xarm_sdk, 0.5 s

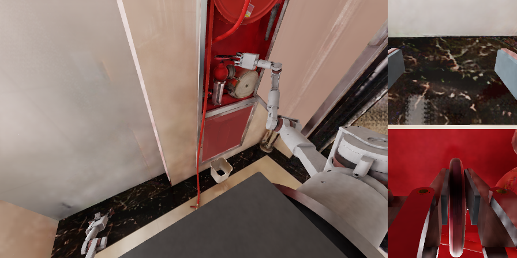R 858 -720 1254, 97 25 -1, -1 0 -100, 14. L 641 405 416, 73 2 -68, 0 -100 -2, 78. Base. Head -29 41. Camera 102 -27 1452, 66 -35 -66, -47 -88 0
right.set_servo_cartesian([857.8, -719.8, 1254.2, -90.4, -0.1, -75.7])
right.set_gripper_position(153)
left.set_servo_cartesian([641.3, 405.0, 415.7, -178.3, -47.3, -1.1])
left.set_gripper_position(850)
base.move(0.0, 0.0, 0.0)
head.move(-28.6, 41.2)

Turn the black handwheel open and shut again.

right.set_servo_cartesian([842.4, -717.4, 1254.0, -90.1, 0.2, -95.6])
right.set_gripper_position(0)
left.set_servo_cartesian([641.0, 405.2, 415.6, -178.1, -47.2, -1.2])
base.move(0.0, 0.0, 0.2)
head.move(-28.5, 41.3)
